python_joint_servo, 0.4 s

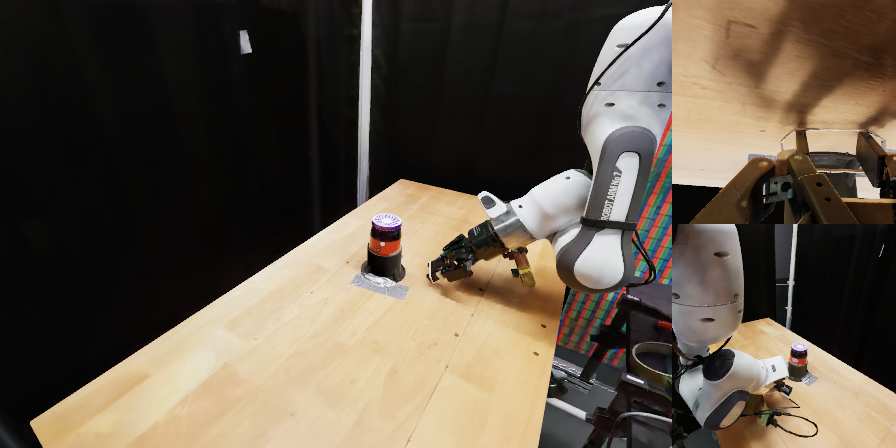R joints -14 41 9 -142 -21 225 -11, 565 59 18, 65 25 -72, -37 93 -1, 41. Camera 350 671 473, 56 -68 -48, -77 -63 0
arm.servo_j([-0.236, 0.717, 0.164, -2.478, -0.365, 3.932, -0.191])
arm.gripper.move(0.041)

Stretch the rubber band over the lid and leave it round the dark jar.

arm.servo_j([-0.284, 0.458, 0.225, -2.555, -0.410, 3.613, -0.071])
